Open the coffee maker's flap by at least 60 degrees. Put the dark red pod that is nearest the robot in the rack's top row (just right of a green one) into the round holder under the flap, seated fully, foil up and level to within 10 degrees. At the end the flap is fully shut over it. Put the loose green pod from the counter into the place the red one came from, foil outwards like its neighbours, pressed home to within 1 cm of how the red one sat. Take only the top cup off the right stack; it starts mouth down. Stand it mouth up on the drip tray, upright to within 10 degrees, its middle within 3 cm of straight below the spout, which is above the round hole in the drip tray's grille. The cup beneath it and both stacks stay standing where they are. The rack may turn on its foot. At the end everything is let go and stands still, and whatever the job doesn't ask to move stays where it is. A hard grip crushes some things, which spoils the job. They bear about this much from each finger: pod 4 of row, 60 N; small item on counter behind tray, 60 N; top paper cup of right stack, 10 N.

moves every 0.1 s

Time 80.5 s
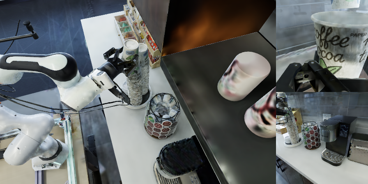C559 R494639386567495574426488566069e333642345

R466501469511497513500
R463501464512497515500
R465503459514497516500
R467506457515497518500
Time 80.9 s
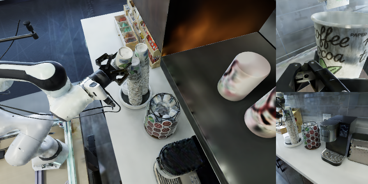C559 R487639375566496575427471562069e327644339

R472507464513498515500
R479511464514498517500
R484515463516498518500
R488513470513498515500
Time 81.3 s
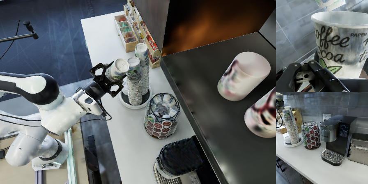C559 R482642363566497575433452557069e322646336

R493516469514499516500
R497519468515499517500
R498516474513499515500
R502518471514499516500
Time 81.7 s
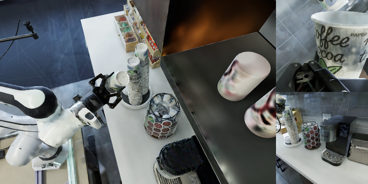C559 R482647354567498574442436551069e323644333

R505520469516499518500
R505517474514498515500
R507519470514499516500
R509521466515499518500
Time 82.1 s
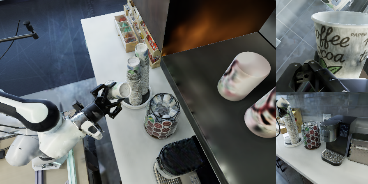C559 R483653345567499574453422542069e325641330

R508518471513499516500
R509519468514499516500
R510521466515499518500
R508517471513500515500
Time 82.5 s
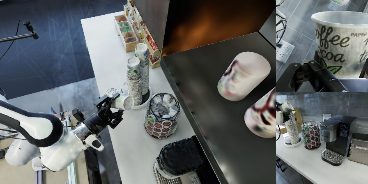C559 R486659336568501574466411532069e331637328

R510519469514500516500
R511520467516500518500
R509516473514500515500
R511519470515500516500
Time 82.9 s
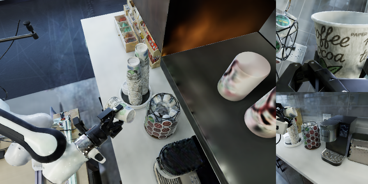C559 R487665327569501573481404520069e337633326

R513521468516501517500
R512517473513500514500
R514520470514501515500
R515522469516502516500
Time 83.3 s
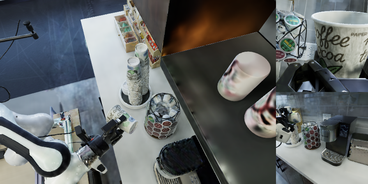C559 R489672318570502571495400508069e343629323

R513519474514501514500
R513522472515502515500
R514525470517502516500
R512521475514502514500
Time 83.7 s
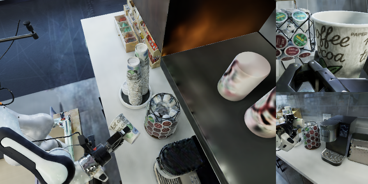C559 R492679310573502569509401493069e351626319

R513525473515503514500
R514528472517503515500
R513523477515503513500
R514526475516504514500
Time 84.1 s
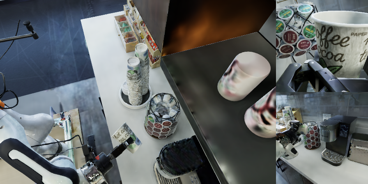C559 R494687303575502566521404480069e358624315

R516529473518505515500
R514523477515505512500
R516526475517506512500
R518528473519507513500
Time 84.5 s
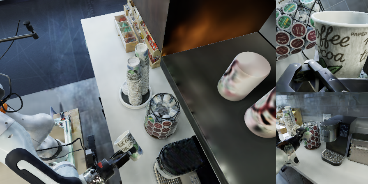C559 R496696297578504563532412466069e365622311

R516523477516506511500
R517526474517507512500
R518529472519508513500
R516524476516507511500
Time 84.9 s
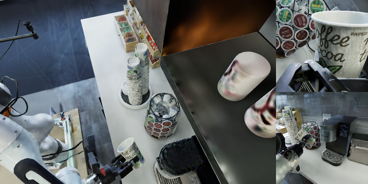C559 R498704291581505559540422452069e373622307

R517528474517507512500
R518531472518508513500
R517525475516507511500
R519529474517508513500
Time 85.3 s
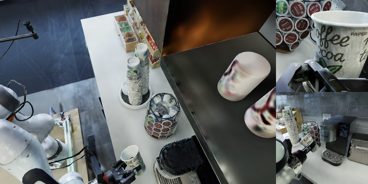C559 R501713284584507554545435439069e381623302

R520532473519509514500
R518526478516508512500
R523531479517509513500
R528535480519510514500
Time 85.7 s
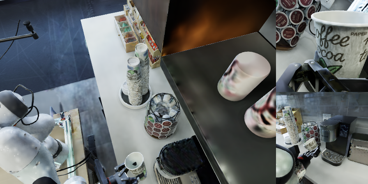C559 R504720279586508550547451427069e388624298

R525528485515508512500
R532531493515508512500
R539532499516509513500
R537527502514509511500
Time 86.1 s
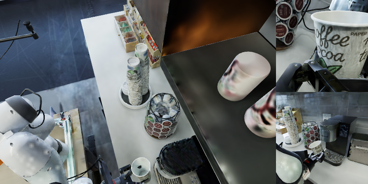C559 R511727276589509545545467417069e396627295

R541527507515509511500
R544526510515509511500
R547526511516510511500
R550523513514509510500
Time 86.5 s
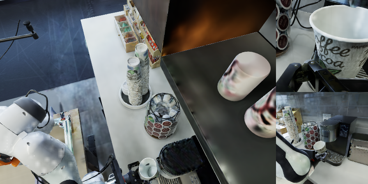C559 R521733279591511539541482410069e403629294

R550518513513508509500
R546514511511507508500
R539513509509506507500
R533513506507506506500
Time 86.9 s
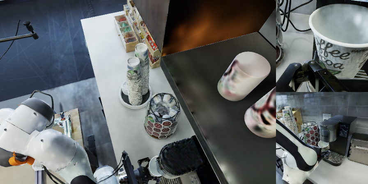C559 R532735283593511536537493407069e409632295

R525512504506505505500
R519515503504504505500
R515516503504504505500
R513517502503504505500
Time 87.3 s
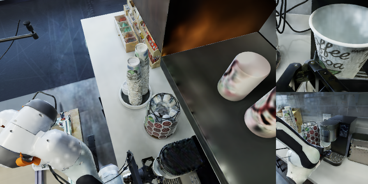C559 R536736283593511535535496407069e412634294

R512518503503503504500
R512518504503503504500
R512518504503503504500
R512516504502503504500
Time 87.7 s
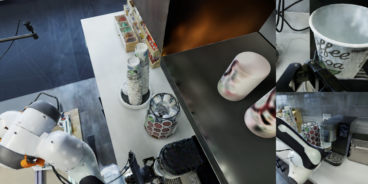C559 R538739283593512534535498406069e414635293

R510513503502503504500
R508510503502503503500
R507508502501503503500
R506508502501503503500
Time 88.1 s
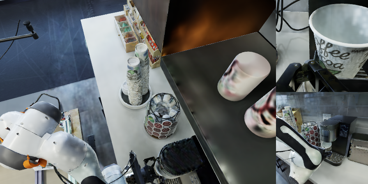C559 R538740283593512534534499406069e416636293

R506507503501502503500
R505507503501502503500
R504505502
R502504500
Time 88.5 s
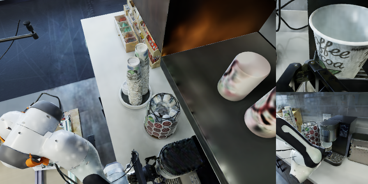C559 R540741285594513532533500405069e416636294

R500504499
R499503498
R498503498
R498503498
R498503498
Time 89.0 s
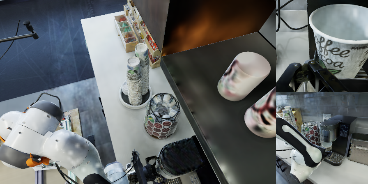C559 R540741285594514532532501405069e417636294

R498503498
R498502498
R499499500
R500495501
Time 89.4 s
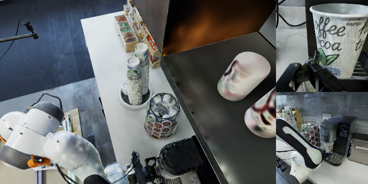C559 R540744284594515531532501405069e417637294

R501493502
R501493502
R501493502
R500494503
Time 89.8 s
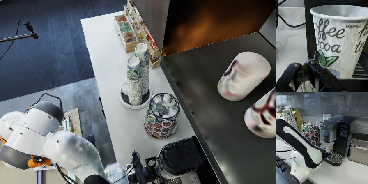C559 R540743284594515531532501405069e417637294

R499495503
R499496503
R498497502
R498499502
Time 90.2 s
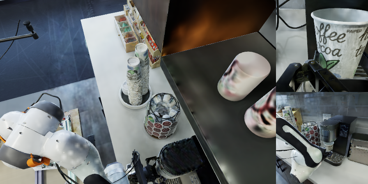C559 R541742284594514532532500405069e417636294

R497500501
R497501501
R497501501
R497501501500499500519
R498500501500499500519
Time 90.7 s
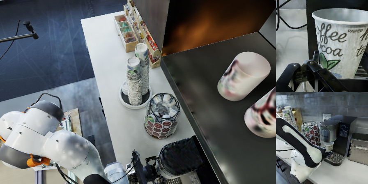C559 R540742284594514532532501405076e417636294

R498500500500500500517
R499500500500500500507
R495500498
R492499497
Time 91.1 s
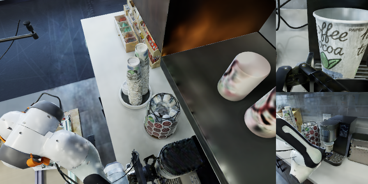C559 R540742284594514532532501405088e416636294

R479497492
R466495487
R468494487
R465489486
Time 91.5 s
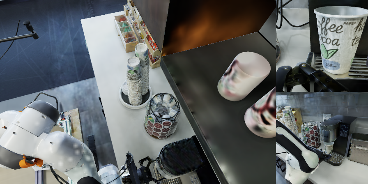C559 R532742282594514532532501405088e413634293

R467485488
R468484489
R477487492
R474479491
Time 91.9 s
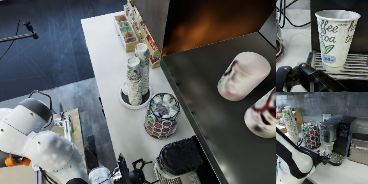C559 R524739279594514532532500405088e406630294

R470472490
R476476491
R483481493
R491489496
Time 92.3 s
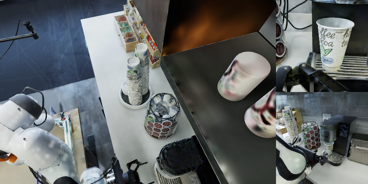C559 R518733277594514532532499405088e399627296

R496496498
R499500498
R500500497
R500500496
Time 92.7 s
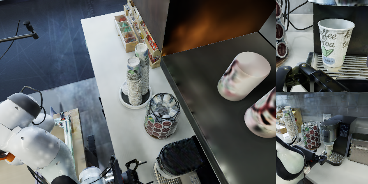C559 R517732277594514532532500405088e398627297

R501500496
R501499497
R502499499
R502499500
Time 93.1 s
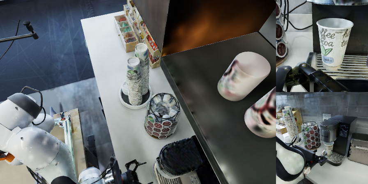C559 R517732276594514532532501405088e398627297

R502499500
R502499500
R502499500
hold
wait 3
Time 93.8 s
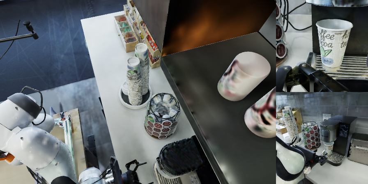C559 R517732276594514532532501405088e398627297

hold
hold
hold
hold
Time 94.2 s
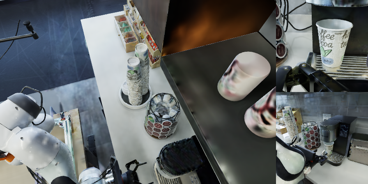C559 R517732276594514532532501405088e398627297

hold
hold
hold
hold
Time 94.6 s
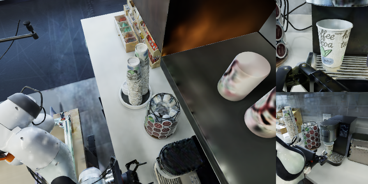C559 R517732276594514532532501405088e398627297

done
